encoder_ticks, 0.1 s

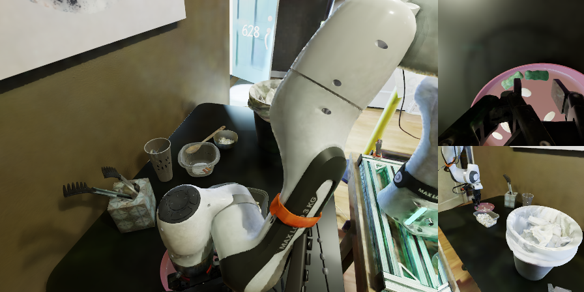R joints 38 45 0 -104 -1 149 90, 492 396 40, -1 -1 -100, 77 63 -2, 40. Camera 352 564 655, 32 -72 -61, -93 -38 -3
2483,2560,2051,859,2031,3738,3070,40

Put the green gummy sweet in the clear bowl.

2484,2589,2051,881,2032,3752,3071,39
